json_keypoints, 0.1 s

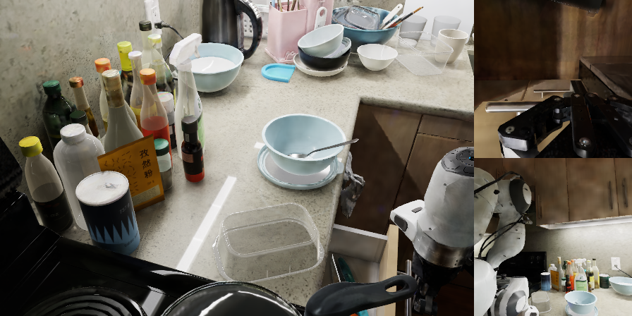R 301 119 -88, -5 -1 -100, -21 98 0, 1. Camera 364 658 593, 41 -68 -61, -85 -52 0
{"arm": {"points": [306.9, 120.3, 32.1, 303.0, 109.0, -87.7, 298.6, 129.3, -87.7]}}

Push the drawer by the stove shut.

{"arm": {"points": [353.6, 130.9, 25.3, 357.0, 121.7, -94.7, 352.8, 141.2, -94.7]}}
